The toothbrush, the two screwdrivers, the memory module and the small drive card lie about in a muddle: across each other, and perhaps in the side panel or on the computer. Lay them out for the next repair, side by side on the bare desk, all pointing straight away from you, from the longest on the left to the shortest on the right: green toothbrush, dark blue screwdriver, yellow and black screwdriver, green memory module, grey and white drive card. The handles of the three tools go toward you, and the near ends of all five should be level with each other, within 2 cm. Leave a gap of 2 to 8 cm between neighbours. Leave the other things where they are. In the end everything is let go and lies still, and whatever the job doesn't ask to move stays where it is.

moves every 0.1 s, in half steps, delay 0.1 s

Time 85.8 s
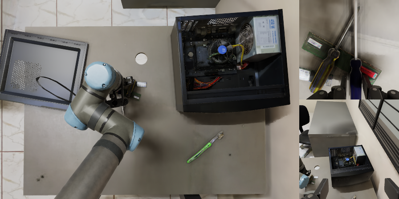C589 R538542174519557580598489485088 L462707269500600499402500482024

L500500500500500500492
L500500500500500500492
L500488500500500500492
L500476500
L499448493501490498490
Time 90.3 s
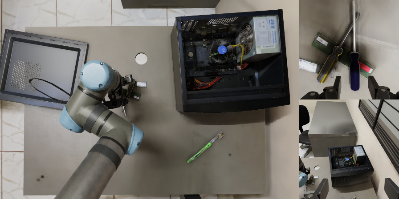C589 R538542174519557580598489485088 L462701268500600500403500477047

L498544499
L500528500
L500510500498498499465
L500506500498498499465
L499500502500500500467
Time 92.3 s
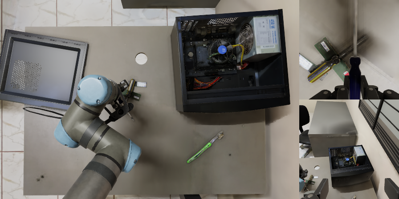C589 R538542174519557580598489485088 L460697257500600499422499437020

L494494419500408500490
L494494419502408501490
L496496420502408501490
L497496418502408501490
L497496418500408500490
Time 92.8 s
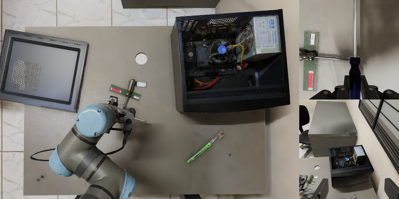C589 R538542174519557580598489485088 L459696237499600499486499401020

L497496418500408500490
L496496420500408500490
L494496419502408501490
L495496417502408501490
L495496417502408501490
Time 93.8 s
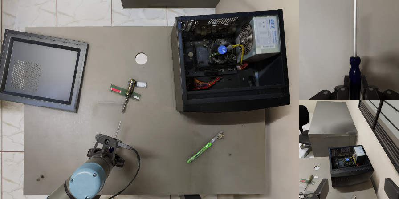C589 R538542174519557580598489485088 L456696199500600499597500476020

L499544462500460500490
L499558478500478500490
L501548494500494500490
L499530497
L500512500
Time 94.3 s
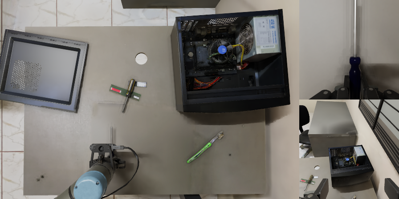C589 R538542174519557580598489485088 L456706193500600499600500501020

L502508501
hold
hold
hold
hold
L502498501500500500521
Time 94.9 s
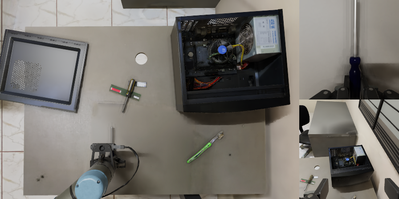C589 R538542174519557580598489485088 L456707193500600499600500501020

L502498501500500500521
L500486500500500500521
L500474500500500500509
L502448510500490500505
L504432519500480500506
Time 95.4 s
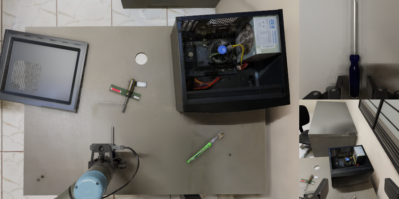C589 R538542174519557580598489485088 L456704193500600499600500502041

L512444547500452500505
L516472564500432500500
L521496581500412500500
L521500586500406500500
L523502591499402502500
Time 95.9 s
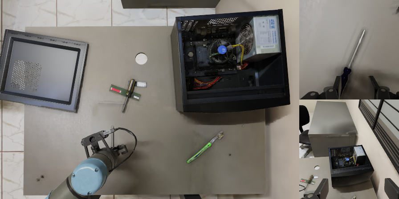C589 R538542174519557580598489485088 L460696206501600499588500547046

L521502590499404502500
L522502589499404502500
L520502588500404500500
L521502590500402500500
L521504590499404502500
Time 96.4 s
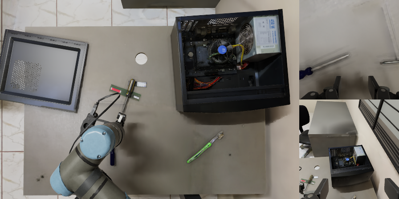C589 R538542174519557580598489485088 L465696227501600500530500595046

L521504590499404502500
L521502590499404502500
L521502590500402500500
L521502590499402502500
L519504590499404502500
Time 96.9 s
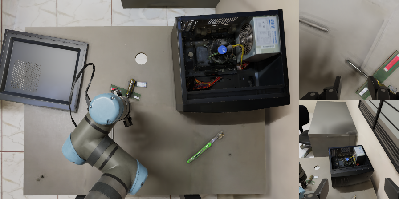C589 R538542174519557580598489485088 L471696248500600500454501589046

L519504590499404502500
L518514578500416500500
L516526568500426500500
L507524543499454502500
L502516525499472502500
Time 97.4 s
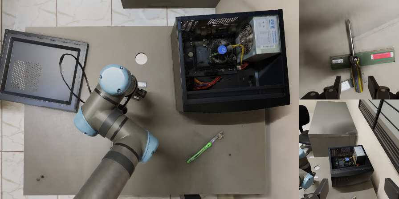C589 R538542174519557580598489485088 L475698266500600500409501541046

L499504506499492502500
L499504502
hold
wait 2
L495508498500498500500
L492514499500494500500
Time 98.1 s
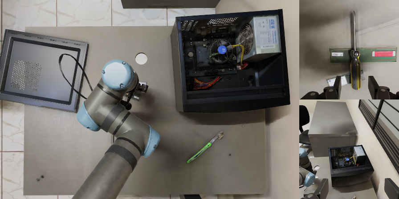C589 R538542174519557580598489485088 L476700268500600499406500534046

L494530499500494500500
L496542500
L498540499
L498526499
L498512499500500500464
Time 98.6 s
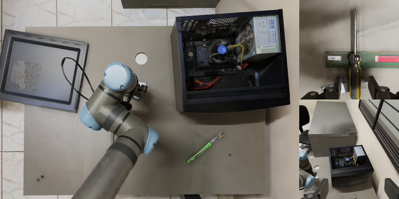C589 R538542174519557580598489485088 L475706268500600499405500531046

L498506499500500500464
L498502499500500500466
L500500500500500500482
L500500500500500500492
L500500500500500500492
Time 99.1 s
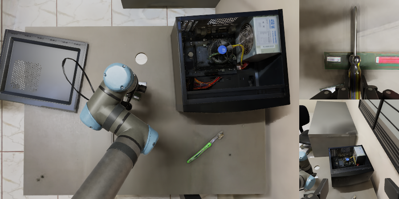C589 R538542174519557580598489485088 L475707267500600499405500531018

L500490500500500500492
L500478500
L499450493500508500490
L499430487500516500490
L498440464500540500490
L502464446501560498490
L501486428501580498490
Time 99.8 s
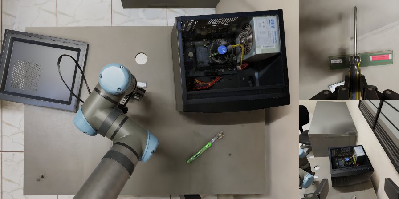C589 R538542174519557580598489485088 L474697263499600499411500546018

L502492422501586498490
L499496419500590500490
L499494419501590498490
L499494419501590498490
L500494417501588498490
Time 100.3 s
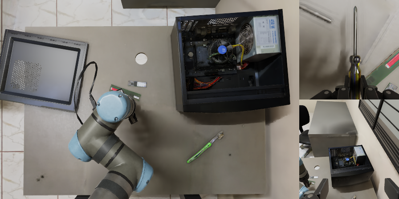C589 R538542174519557580598489485088 L474696245500600499461501592018

L500496417500590500490
L502496418501590498490
L501496419501590498490
L499494419501590498490
L499494419500590500490
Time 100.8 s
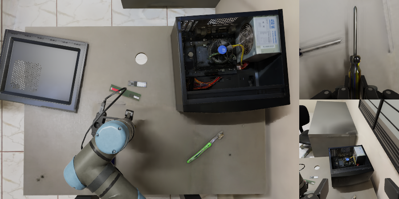C589 R538542174519557580598489485088 L473696226500600499532501595018

L500496417500590500490
L500496417501590498490
L499496419501590498490
L498496420501588498490
L500498421500588500490
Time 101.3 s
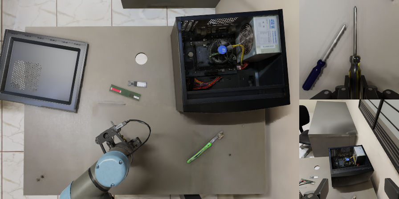C589 R538542174519557580598489485088 L473696206500600499587500550018

L500512432500574500490
L501524444500562500490
L499544467501536498490
L500554480501522498490
L501546494
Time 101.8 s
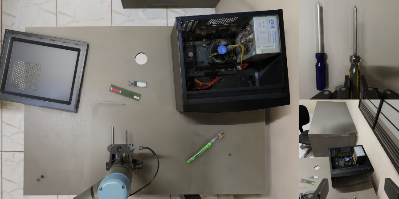C589 R538542174519557580598489485088 L472701193500600499600500503019

L502528496
L500510500
L500506500
hold
hold
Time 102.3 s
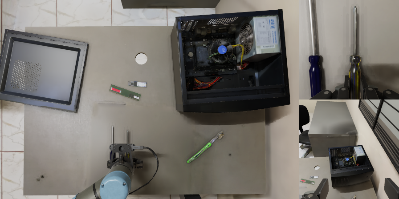C589 R538542174519557580598489485088 L472707193500600500600500501019

hold
hold
L500500500500500500521
L500500500500500500521
L500490500500500500521
L500480500500500500509
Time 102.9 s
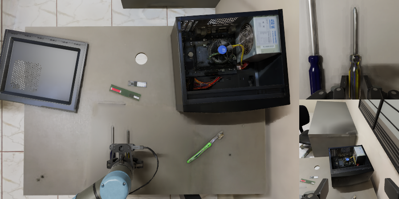C589 R538542174519557580598489485088 L472707193500600500600500501035

L501454512500492500521
L502436525500486500521
L504444565500466500520
L504468594500452500507
L503490631500432500500
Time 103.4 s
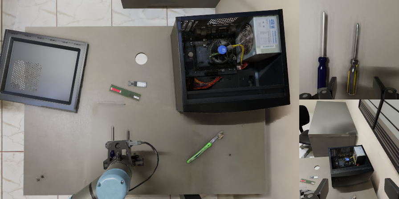C589 R538542174519557580598489485088 L473697200500600500599500514060

L502498643500424500500
L502502654499416502500
L503502652499418502500
L503512650500418500500
L502522649500420500500
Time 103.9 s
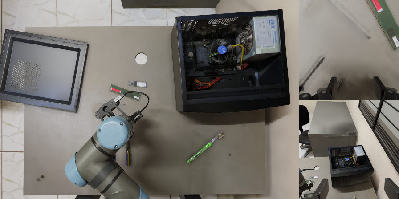C589 R538542174519557580598489485088 L474696233500600500572500569061

L501534627498430499500
L501538606498442499500
L501528562500466500500
L500514535500480500500
L498502510
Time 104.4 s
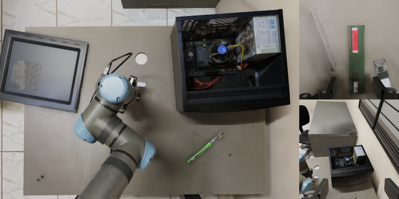C589 R538542174519557580598489485088 L474702258500600500534500594061

L498502505
L500500500
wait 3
L487500505
L474500508
L451516518
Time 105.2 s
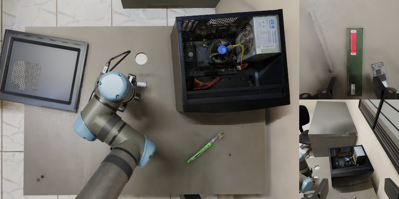C589 R538542174519557580598489485088 L473703259500600499532500595061

L436530522
L448536519
L474530508
L496518500
L497510501
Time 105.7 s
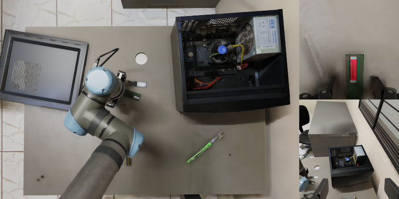C589 R538542174519557580598489485088 L463708263501600499532500595061

hold
hold
hold
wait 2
L500498500
L500498500500502500477
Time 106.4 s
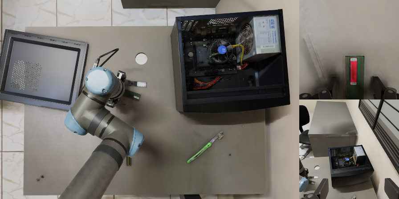C589 R538542174519557580598489485088 L463709263501600499532500595061

L500498500500502500477
L500498500500502500461
L500498500499500502478
L499500497499500502483
L500498500499500502492
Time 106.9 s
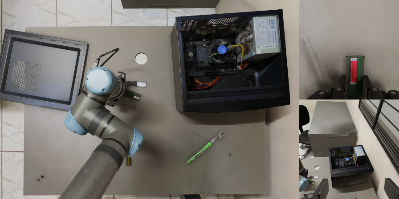C589 R538542174519557580598489485088 L463709263500600499533500594029

L500498500500500500492
L500498500500500500492
hold
hold
hold
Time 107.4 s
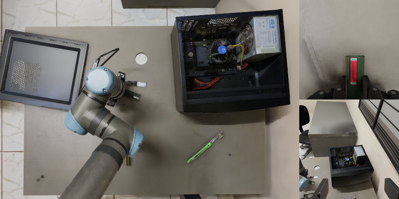C589 R538542174519557580598489485088 L463709263500600499533501594029

L502486501
L503474499
L510444483500512500490
L517426466500522500490
L538438425500550500490
L553466395501568498490
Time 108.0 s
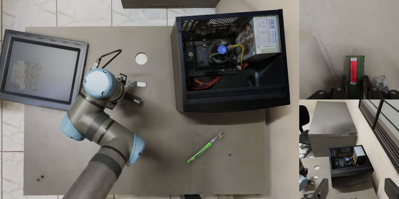C589 R538542174519557580598489485088 L465699258500600499542501591029

L569490364501588498490
L572494357501592498490
L575498350500594500490
L573496351500594500490
L565510369500584500490
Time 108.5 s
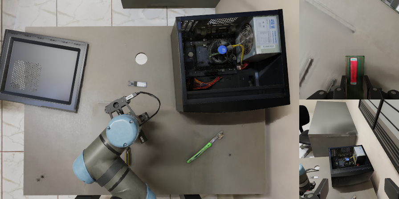C589 R538542174519557580598489485088 L480696227500600499590501543029

L557524387501574498490
L536548428501546498490
L521560457500526500490
L506552487500508500490
L502534495
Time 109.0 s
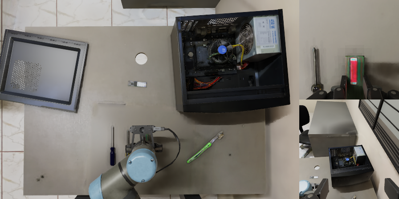C589 R538542174519557580598489485088 L490704208500600499600500502029

L498516499
L498510499
L498504499
hold
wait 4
L501500498500500500521
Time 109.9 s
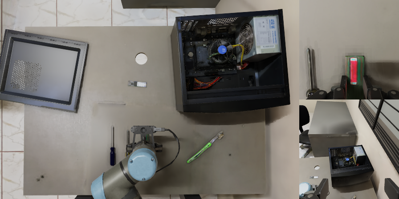C589 R538542174519557580598489485088 L490707207500600499600500501029

L501500498500500500521
L500488500500500500521
L502476501500500500509
L500448515500490500507
L500428529500480500507
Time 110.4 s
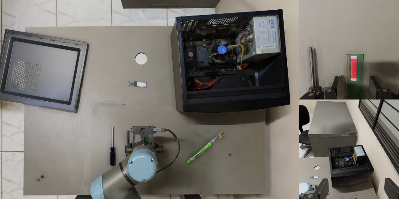C589 R538542174519557580598489485088 L490705207500600499600500502050

L494440567500454500507
L491466594500436500500
L484492624500416500500
L484498631500410500500
L483502637499406502500
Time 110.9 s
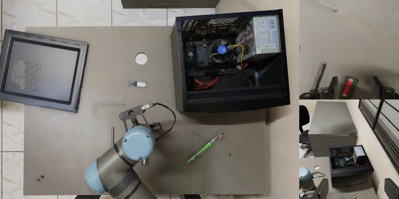C589 R538542174519557580598489485088 L488696226500600499589500545057

L483502637499406502500
L483510637499406502500
L483518637500406500500
L485534618500418500500
L488542602500428500500
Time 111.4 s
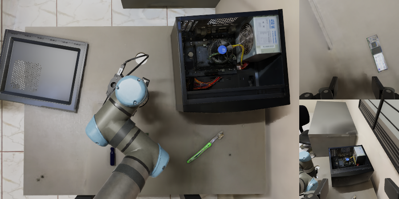C589 R538542174519557580598489485088 L484698258500600499535501594057

L492532562499456502500
L495516537500474500500
L498502510500494500500
L498500505
hold
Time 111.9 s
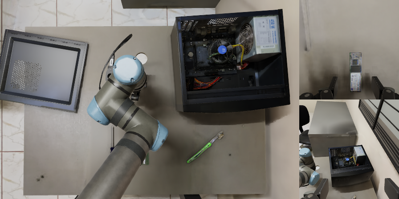C589 R538542174519557580598489485088 L483703270500600499507501600057

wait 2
L499510502
L497522503
L497530503
L497530501
L500520500
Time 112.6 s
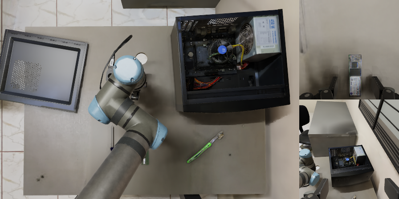C589 R538542174519557580598489485088 L482707270500600499508501600057

L500512500
hold
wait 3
L499498502
hold
L500498500500500500460
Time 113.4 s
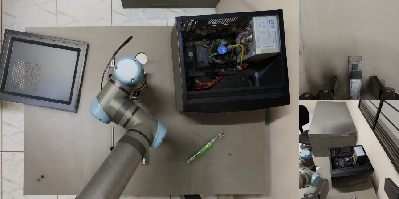C589 R538542174519557580598489485088 L482709270500600499508501600057

L500498500500500500460
L500498500500500500460
L500500500500500500474
L500500500500500500490
L500500500500500500492
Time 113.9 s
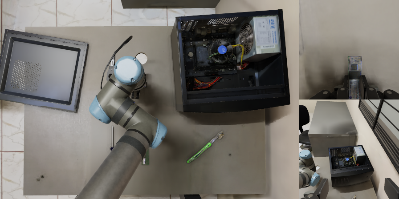C589 R538542174519557580598489485088 L482709270500600499508501600021

L500500500500500500492
L500490500500500500492
L500478500
L500438500
L500408500
L501382503
L501378503
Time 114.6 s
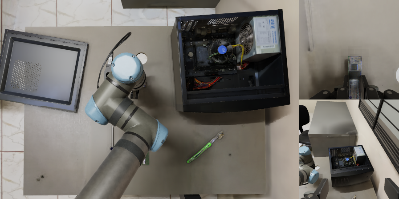C589 R538542174519557580598489485088 L482697270500600499508501600021

L501374503
L501374503
L501374503
L501376503
L504384491500508500490
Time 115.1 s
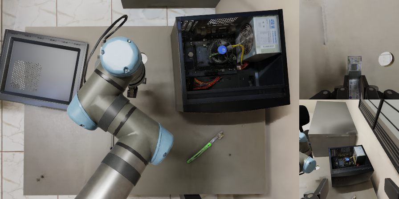C589 R538542174519557580598489485088 L482669270500600499508501600021

L507390479500514500490
L521424437500536500490
L536456404503552499490
L548486366501574498490
L551492354501582498490
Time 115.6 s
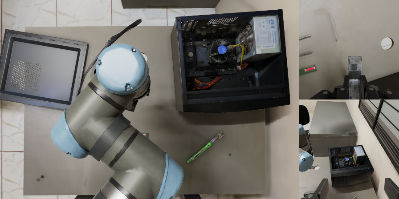C589 R538542174519557580598489485088 L486652257500600499532501595021

L554496344500588500490
L555496345501588498490
L555496345501588498490
L556496343501588498490
L554500349500584500490
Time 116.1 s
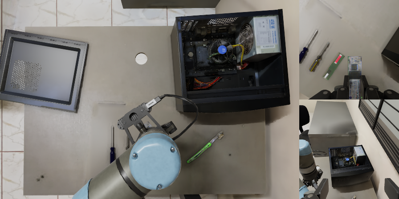C589 R538542174519557580598489485088 L499651222500600499585500552021

L551502356500580500490
L537528392500562500490
L529552421501546498490
L514596464501522498490
L505622483500510500490
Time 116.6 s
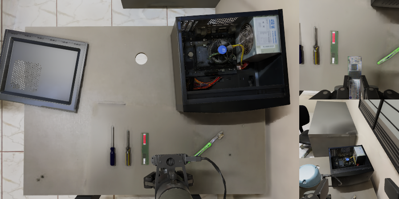C589 R538542174519557580598489485088 L508657196500600499600500503021

L499644497
L499646497
L499648497
L499646497
L499624497
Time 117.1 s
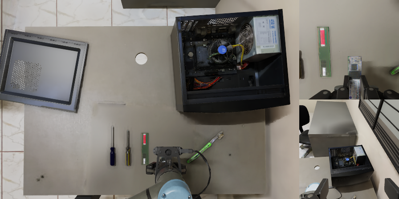C589 R538542174519557580598489485088 L508689194500600499600500501021

L501604498
L500562500
L498536499
L498512499
L498508499
